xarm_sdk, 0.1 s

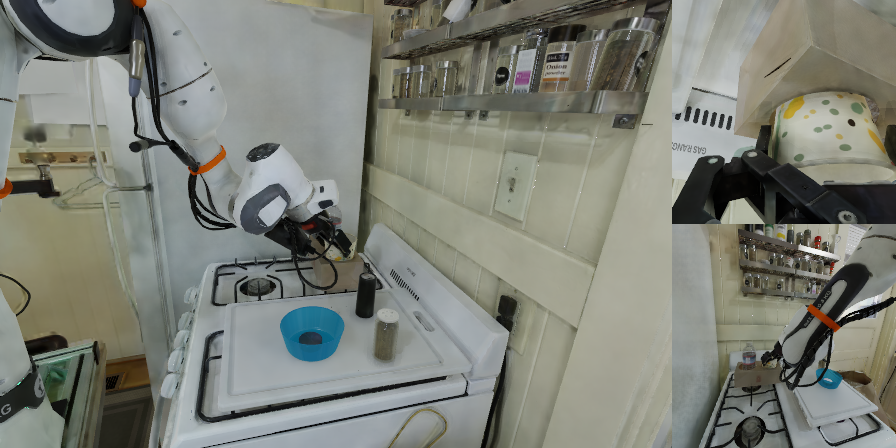R 646 177 147, 61 18 -77, -26 96 1, 81. Camera 245 -545 504, 45 83 -33, 88 -47 4
arm.set_servo_cartesian([645.7, 177.3, 146.9, 179.1, 39.2, -165.4])
arm.set_gripper_position(797)

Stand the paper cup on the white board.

arm.set_servo_cartesian([652.4, 178.6, 143.0, 179.8, 39.9, -164.6])
arm.set_gripper_position(802)
